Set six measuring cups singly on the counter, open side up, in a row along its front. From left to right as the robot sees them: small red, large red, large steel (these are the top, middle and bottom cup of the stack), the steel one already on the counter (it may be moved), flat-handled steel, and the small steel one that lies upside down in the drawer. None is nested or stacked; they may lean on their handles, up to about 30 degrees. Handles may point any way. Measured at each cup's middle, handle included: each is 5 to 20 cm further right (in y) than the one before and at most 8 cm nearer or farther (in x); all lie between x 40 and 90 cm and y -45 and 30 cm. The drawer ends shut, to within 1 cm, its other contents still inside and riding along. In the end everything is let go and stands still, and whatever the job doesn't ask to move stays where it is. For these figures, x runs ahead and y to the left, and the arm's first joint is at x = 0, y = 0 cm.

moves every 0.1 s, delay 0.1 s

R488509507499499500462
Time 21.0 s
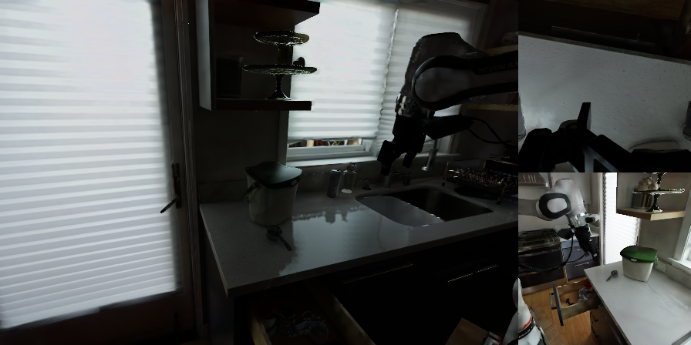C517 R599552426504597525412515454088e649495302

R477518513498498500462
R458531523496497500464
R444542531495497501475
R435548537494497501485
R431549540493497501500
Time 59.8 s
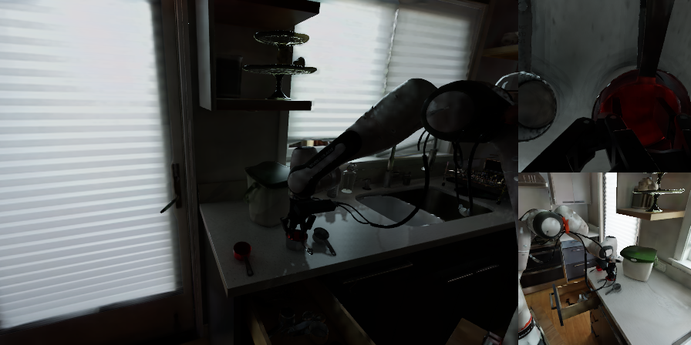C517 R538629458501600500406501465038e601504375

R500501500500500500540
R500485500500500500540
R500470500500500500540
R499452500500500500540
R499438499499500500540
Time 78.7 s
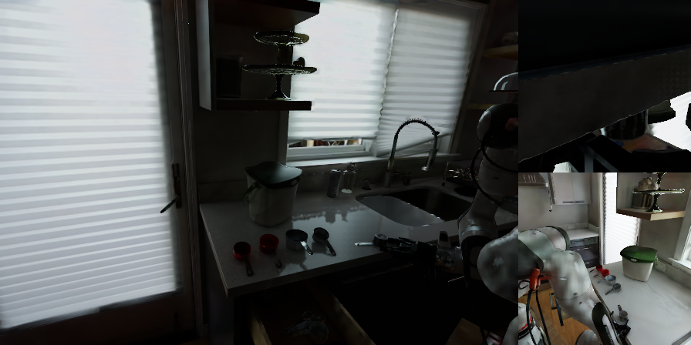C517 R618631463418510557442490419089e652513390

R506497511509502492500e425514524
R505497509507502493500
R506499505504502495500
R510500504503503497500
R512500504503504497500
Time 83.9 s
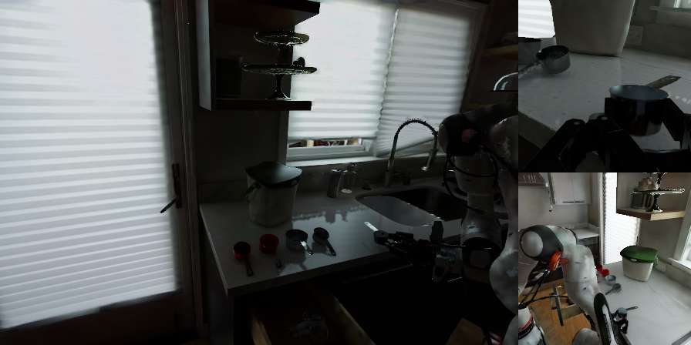C517 R618628464420504560559491580050e636514396

R504504508493499506490
R504499508493500506490
R504498508494500506490
R504498507493500506490
R504499506494500505490
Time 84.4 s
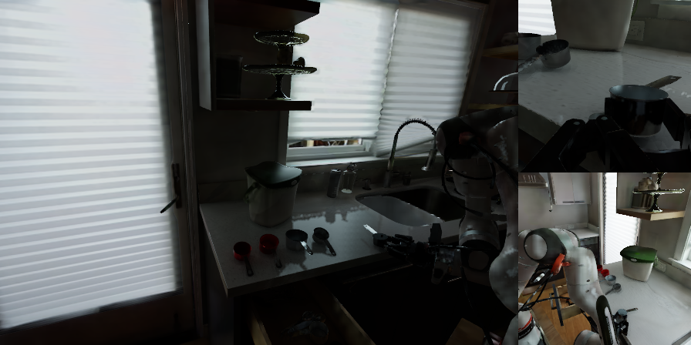C517 R619630465419504559559493581050e636516398

R503500503495499504490
R501502500496499502490
R499503498497499501490
R498503498
R498502498
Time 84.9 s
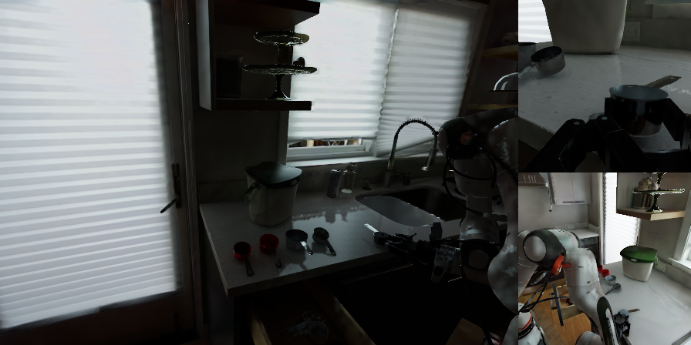C517 R620629467420503559559499580050e637517398

hold
hold
hold
hold
hold
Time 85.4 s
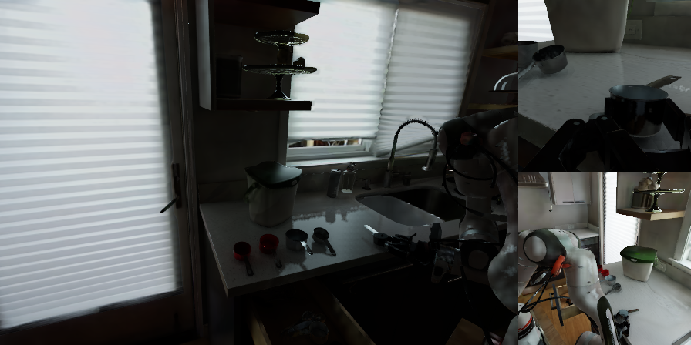C517 R619630466419503559559500581050e637517398

hold
R500499500500500500519
R500498500500500500519
R500499500500500500519
R500499500500500500512
R508488494498500497500
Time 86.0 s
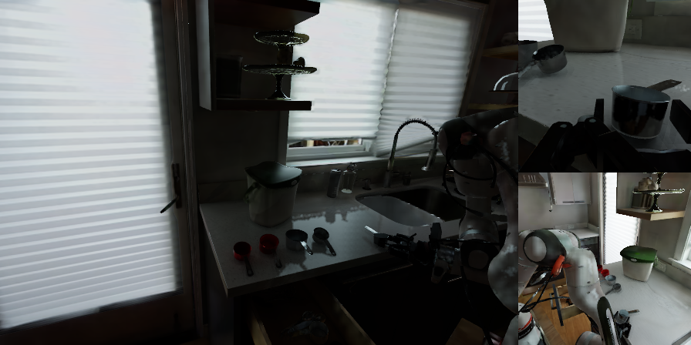C517 R619630466419504559559500581067e637516397

R516477488496500494500
R513467477494498489500
R505458468493497485500
R477461455493494478500
R452466446493491474500
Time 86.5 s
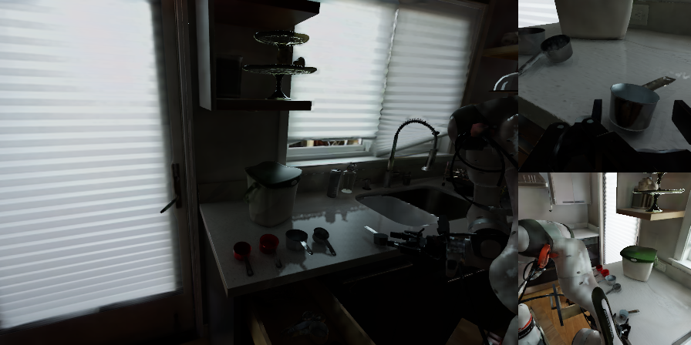C517 R625625462418518554555497584069e637507387

R432471438493488471500
R423473432493487470500
R422476429493486470500
R424479428494485470500
R426487430494485470500
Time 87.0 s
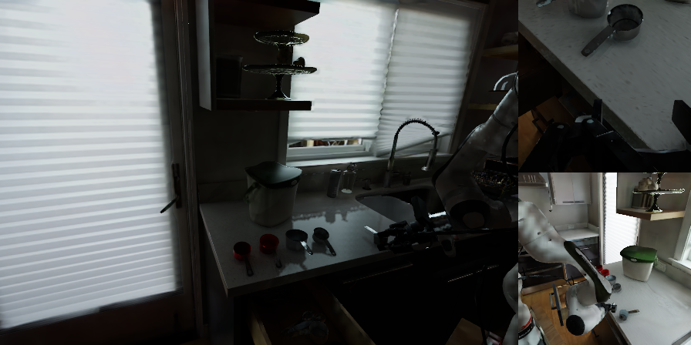C517 R604620443426557536536487593069e634488352

R428496433494485470500
R429506436493485469500
R430514438492485468500
R432520440492485467500
R433523441491485467500
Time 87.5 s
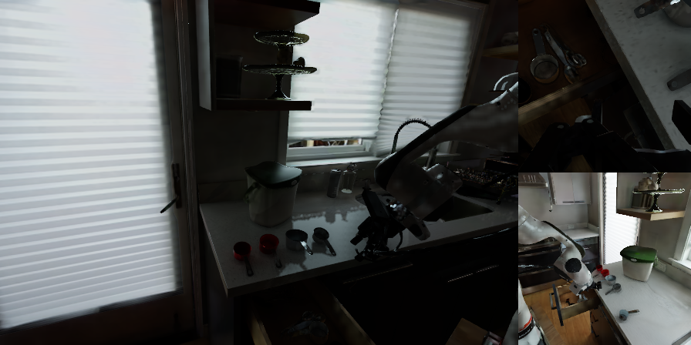C517 R576618423451585518509484598069e633486330

R435529442490485466500
R436535444489486465500e452503526
R439550451488488469500e449505558
R442563456487490473500
R454577468488495482500
